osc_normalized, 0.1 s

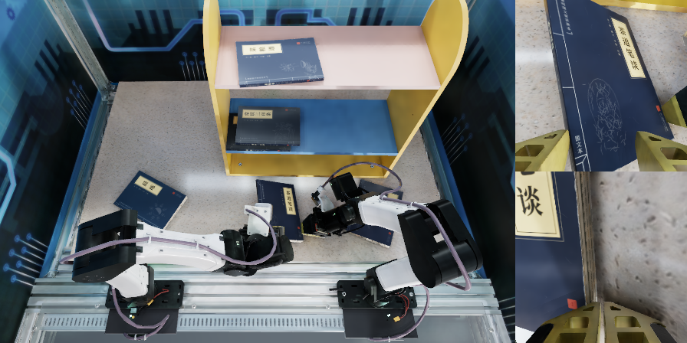R 173 -129 11, -4 67 -74, 4 -74 -67, 0. L 154 -20 80, 68 -27 -68, -16 -96 22, 44. Camera -167 -3 945, 50 1 -86, 0 -100 -1

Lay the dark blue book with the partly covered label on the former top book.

[-0.004, -0.001, 0.000, 0.000, 0.000, 0.000, 0.99, 0.001, -0.022, 0.018, 0.056, -0.005, 0.005, 0.06]
